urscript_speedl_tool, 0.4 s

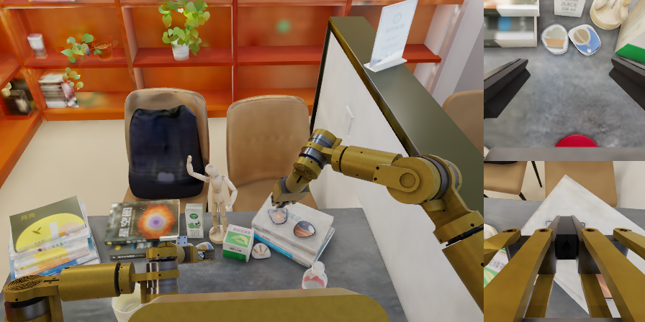R 131 878 814, -6 86 50, 99 -1 13, 0. L -144 946 658, 3 83 55, 100 -7 5, 91. Camera 1014, 1 65 76, 100 -1 0

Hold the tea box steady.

speedl(in_tool([0.000, 0.000, 0.000, 0.00, 0.00, 0.00]), a=5) # right
rq_move(255) # right
speedl(in_tool([-0.011, 0.299, 0.022, -0.35, 0.64, 0.61]), a=5) # left
rq_move(0) # left
